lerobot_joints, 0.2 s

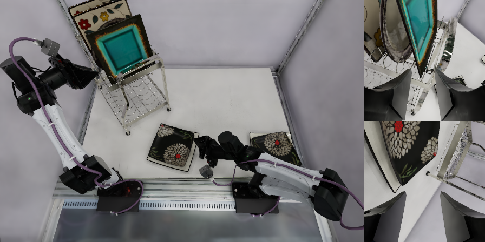R joints 53 53 25 -8 -18 -102, 174 -49 140, 22 80 -56, 16 54 83, 53. L joints 38 77 95 -35 76 5, 317 346 452, 77 -63 -11, -60 -77 20, 38. Camera -171 15 969, 49 1 -87, 2 -100 -1
{"right_j1.pos": 53.3, "right_j2.pos": 52.5, "right_j3.pos": 24.5, "right_j4.pos": -8.5, "right_j5.pos": -17.7, "right_j6.pos": -102.4, "right_grip.pos": 59, "left_j1.pos": 37.6, "left_j2.pos": 76.8, "left_j3.pos": 95.2, "left_j4.pos": -35.0, "left_j5.pos": 76.1, "left_j6.pos": 4.8, "left_grip.pos": 42}

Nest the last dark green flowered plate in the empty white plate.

{"right_j1.pos": 53.4, "right_j2.pos": 52.5, "right_j3.pos": 24.9, "right_j4.pos": -8.6, "right_j5.pos": -17.8, "right_j6.pos": -102.2, "right_grip.pos": 60, "left_j1.pos": 37.6, "left_j2.pos": 76.8, "left_j3.pos": 95.2, "left_j4.pos": -35.0, "left_j5.pos": 76.1, "left_j6.pos": 4.8, "left_grip.pos": 42}
